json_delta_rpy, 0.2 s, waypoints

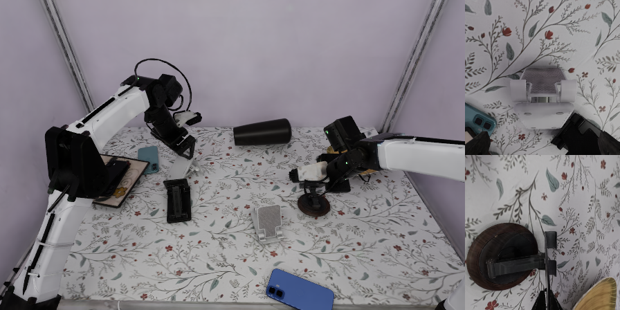R 382 -225 100, 47 19 -86, 87 5 49, 3. L 491 189 129, 21 -21 -95, -69 -72 0, 94. Camera -172 1 668, 76 3 -65, 3 -100 -1

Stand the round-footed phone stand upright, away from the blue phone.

{"right": {"position": {"x": 0.6, "y": -0.8, "z": -0.3}, "grip": 0.45}, "left": {"position": {"x": 2.0, "y": -2.6, "z": -33.9}, "rotation": {"roll": 0.0, "pitch": -0.1, "yaw": 0.1}, "grip": 1.00}}
